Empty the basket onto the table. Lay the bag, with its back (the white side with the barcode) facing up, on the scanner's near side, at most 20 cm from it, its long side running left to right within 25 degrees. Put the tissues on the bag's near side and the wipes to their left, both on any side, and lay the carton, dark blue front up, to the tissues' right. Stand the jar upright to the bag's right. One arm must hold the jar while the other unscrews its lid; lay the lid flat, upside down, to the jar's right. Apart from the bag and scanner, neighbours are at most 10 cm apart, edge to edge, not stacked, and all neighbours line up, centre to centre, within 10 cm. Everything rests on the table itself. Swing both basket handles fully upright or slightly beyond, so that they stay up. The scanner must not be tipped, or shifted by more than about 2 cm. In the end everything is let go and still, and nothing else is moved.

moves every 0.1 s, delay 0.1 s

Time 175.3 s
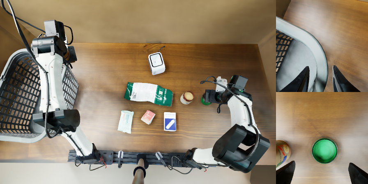C570 R599705318503595532599501490089 L406657350466587537592522532034

hold
hold
hold
L500497500
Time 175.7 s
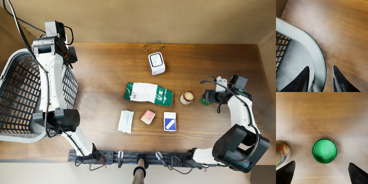C570 R599705318503595532599501490089 L406659350468587537593521531034

L500498499
L500497499
L500498499
L500497499
L500497499
L500497499501500500495
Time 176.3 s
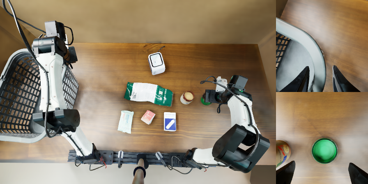C570 R599705318503595532599501490089 L406659350468587537593521531034

L500498500500500500495
L500499500500500500494
L500500500500500500494
L500500500500500500494
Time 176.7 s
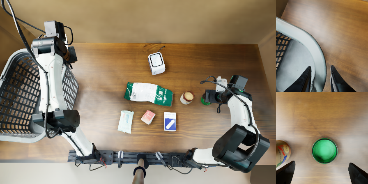C570 R599705318503595532599501490089 L406658350468587537593521531027

L500500500500500500494
L501500501500500500494
L502500501500500500494
L502500501500500500495
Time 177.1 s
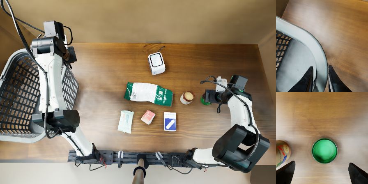C570 R599705318503595532599501490089 L405658350468587537593521532022

L502500501500500500495
L501500501500500500507
hold
hold
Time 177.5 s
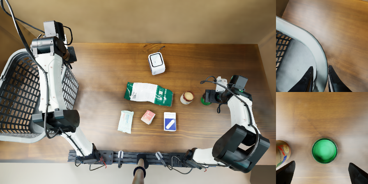C570 R599705318503595532599501490089 L405658350468587537593521532022

hold
L500497501503500500500
L500494501505500499500
L500492500508500499500
L501489500510500499500
L501487499510500499500
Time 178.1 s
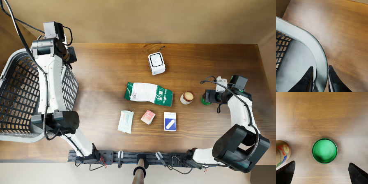C570 R599705318503595532599501490089 L405658350467586540592520532022

L501485498511500499500
L501483497511500499500
L501485497511500498500
L500486497511501498500
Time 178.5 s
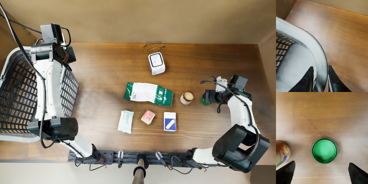C570 R599705318503595532599501490089 L405654350467581548592517535021

L500486496513501498500
L501484495514501498500
L501483494515501498500
L501484494515501498500
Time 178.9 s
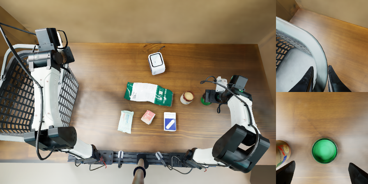C570 R599705318503595532599501490089 L405650350468574559593510536021

L501483493516501498500
L501484492516501498500
L501484492516501497500
L501484491515501497500
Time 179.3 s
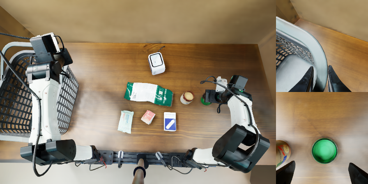C570 R599705318503595532599501490089 L405645349469563571593503538021

L501484491515501498500
L501483489518501498500
L501481487521501498500
L501480484522501497500
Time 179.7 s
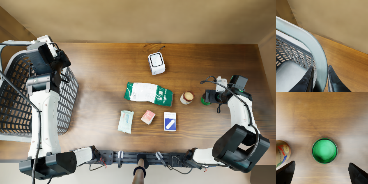C570 R599705318503595532599501490089 L405641346470550581592494538021

L501480482523502497500
L501481481523502497500
L501482480523502497500
L502484479523502497500
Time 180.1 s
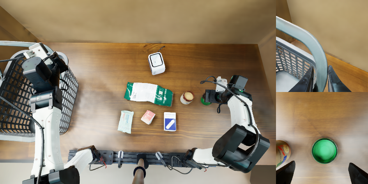C570 R599705318503595532599501490089 L404635341471528592592482535021

L502485478523502498500
L502487477523502498500
L502487477523502498500
L502489476524503497500
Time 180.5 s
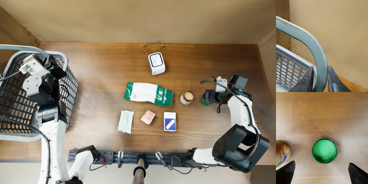C570 R599705318503595532599501490089 L403631335471503596591472529021

L501490475524503497500
L502493482516503498500
L503495484514503498500
L502494484515502499500
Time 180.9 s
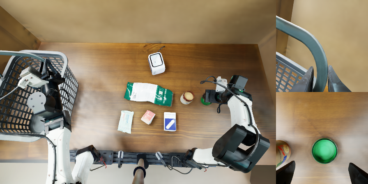C570 R599705318503595532599501490089 L403628329471483594591464521021

L502494482515502499500
L501495486510501499500
L501495487509501499500
L500495487510501500500
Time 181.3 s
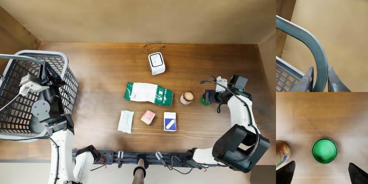C570 R599705318503595532599501490089 L403628326472472592590460516021

L500495486511500500500
L500495486511500500500
L500496486511500500500
L499495488509500500500
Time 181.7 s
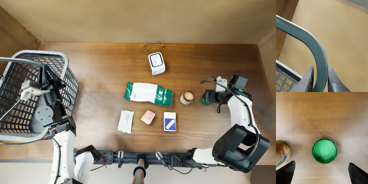C570 R599705318503595532599501490089 L403628323472463589590458511021

L498495492506500500500
L498495494504500500500
L499496495503500501500
L499496495503499501500
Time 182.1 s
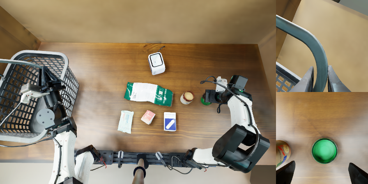C570 R599705318503595532599501490089 L403627322471460587589456509021

L499496495503499501500
L500497496
L499497497
L499497498
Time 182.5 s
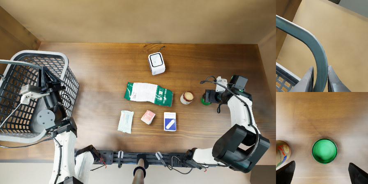C570 R599705318503595532599501490089 L403627321471459587589456509021

L500497498
L500498499
L500498499
L500498499
L500498499
L500498499
L500498499
L501498499
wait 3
L501498500500500501514
L501498500500500501513
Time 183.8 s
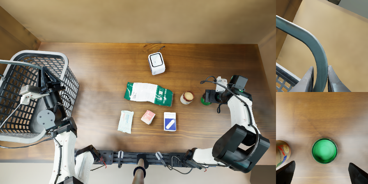C570 R599705318503595532599501490089 L402626321471457586590457508024

L500503502499501499507
L498510506497501497500
L497510507497501496500
L497510506497501496500
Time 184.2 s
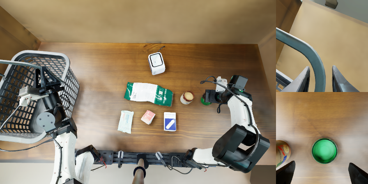C570 R599705318503595532599501490089 L403624319472454584591459508033

L497507494490501497500
L497502481483501498500
L495492465485497497500
L491494461487493496500
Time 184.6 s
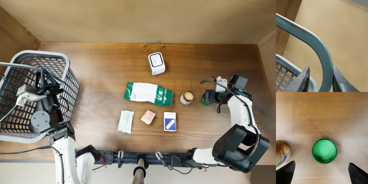C570 R599705318503595532599501490089 L401628317469471591588456516033

L486498461488490494500
L484499462489488494500
L491495475494493497500
L489497476494493497500
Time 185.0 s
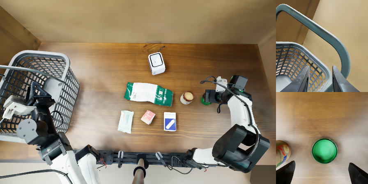C570 R599705318503595532599501490089 L394629303455490589580452536033

L484502473491491494500
L487502478493493495500
L488499478493494496500
L485504474490493494500
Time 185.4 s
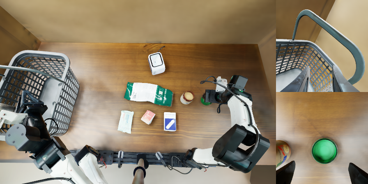C570 R599705318503595532599501490089 L389630294444503583571450549033

L487503480492494496500
L486504481492495496500
L483509477489493493500
L485507480491495495500
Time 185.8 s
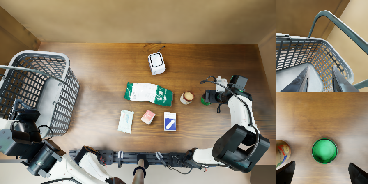C570 R599705318503595532599501490089 L383633285436517575560451563033

L484505480491495495500
L483508476489494493500
L485506481491495495500
L483507480490494495500
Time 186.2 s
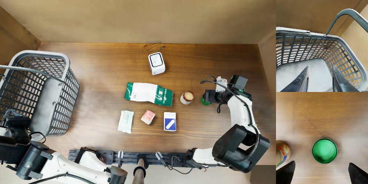C570 R599705318503595532599501490089 L376636276431531565548453574033

L482510476489493493500
L483507479490494495500
L481510477489493495500
L480513473487491493500
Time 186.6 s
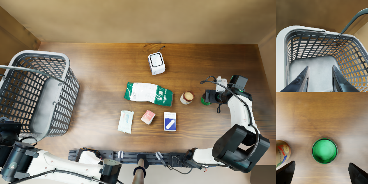C570 R599705318503595532599501490089 L370639270430545555537457582033

L484509477489492495500
L484510478489492495500
L486511479489491495500
L486512479489491494500
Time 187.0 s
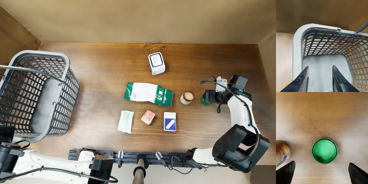C570 R599705318503595532599501490089 L364643263430556544527464589033

L489510482491492496500
L491508485492493497500
L493508486492494497500
L493509488493494496500
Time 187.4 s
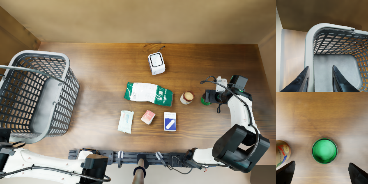C570 R599705318503595532599501490089 L361646259430562535519470593033

L494509490493495496500
L495508491494495497500
L495507491494496497500
L496507492495496497500
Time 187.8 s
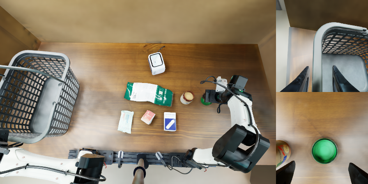C570 R599705318503595532599501490089 L359648256431567527513475596033

L497505494496497497500
L498503496497498498500
L499501498
L500501499
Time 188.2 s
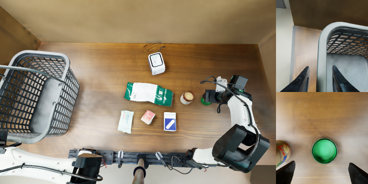C570 R599705318503595532599501490089 L358649255432569523510478597033

L500502499
L500502499
hold
hold
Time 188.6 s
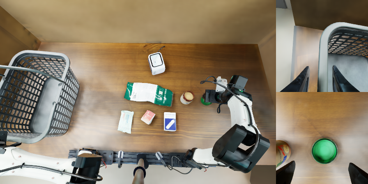C570 R599705318503595532599501490089 L358650254432570522510478597033

hold
hold
hold
L501502503500501500500
L502503504500502500500
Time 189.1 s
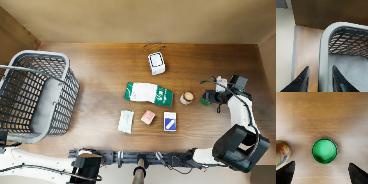C570 R599705318503595532599501490089 L358650254432570522509479597033

L502509504
L502514504
L502514503
L503514501
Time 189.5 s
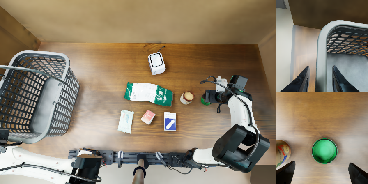C570 R599705318503595532599501490089 L358651256432570523511479597033

L503511501
L503513501
L503510501
L501510501
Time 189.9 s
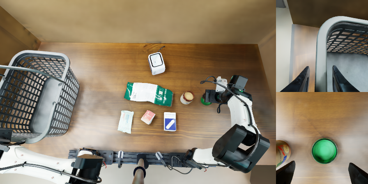C570 R599705318503595532599501490089 L358654257433570523512480597033

L500510501
L499512502
L500511501
L501509500
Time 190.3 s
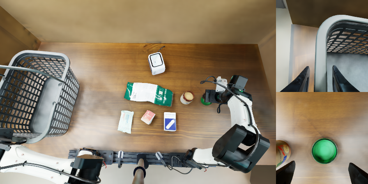C570 R599705318503595532599501490089 L357656257432570523512480597033

L502507499
L502507500
L502506500
L502506500
L502504499
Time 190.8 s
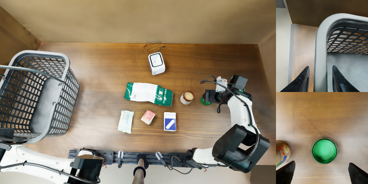C570 R599705318503595532599501490089 L357657257432570523512480597033

hold
hold
hold
hold
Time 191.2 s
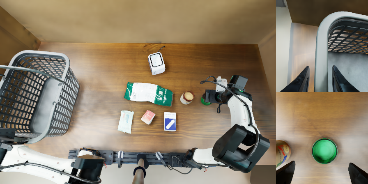C570 R599705318503595532599501490089 L358658257432570523511479597033

hold
L500500500500501500495
L500500501500501500495
L500500501500501500494
L500500501500501500494
